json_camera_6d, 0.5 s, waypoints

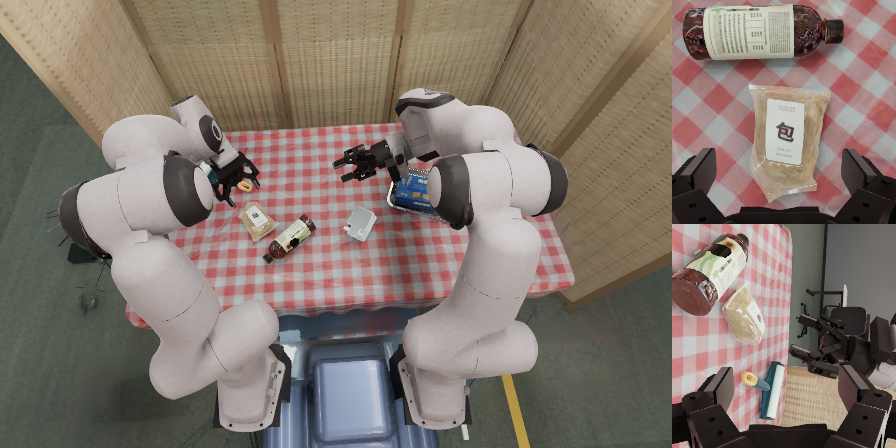R 14 -154 1109, -92 36 19, -32 -37 -87, 72. L -280 -87 1159, 33 68 65, -72 62 -29, 85. Camera 1120, 0 -47 -88
{"right": {"position": [0.014, -0.154, 1.109], "rotation": [0.238, 0.857, -0.457, -0.324, -0.373, -0.869], "gripper": 0.072}, "left": {"position": [-0.280, -0.087, 1.159], "rotation": [0.608, 0.377, -0.698, -0.724, 0.625, -0.293], "gripper": 0.085}}

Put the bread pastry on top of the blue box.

{"right": {"position": [0.014, -0.154, 1.110], "rotation": [0.239, 0.857, -0.456, -0.324, -0.373, -0.869], "gripper": 0.072}, "left": {"position": [-0.271, -0.036, 1.223], "rotation": [0.560, 0.456, -0.691, -0.791, 0.543, -0.283], "gripper": 0.085}}
